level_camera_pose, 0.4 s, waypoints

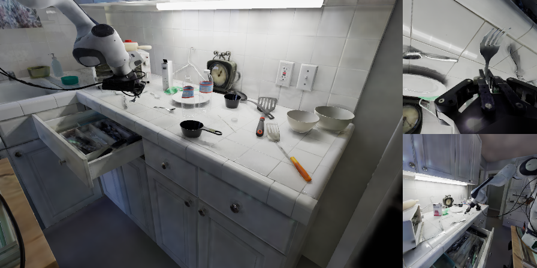R -299 321 987, 9 82 56, -99 0 16, 10. Camera 396, 1 47 88, 100 -1 0
R425580497509582556401500516010

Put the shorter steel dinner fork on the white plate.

R458580517533582547419500558000
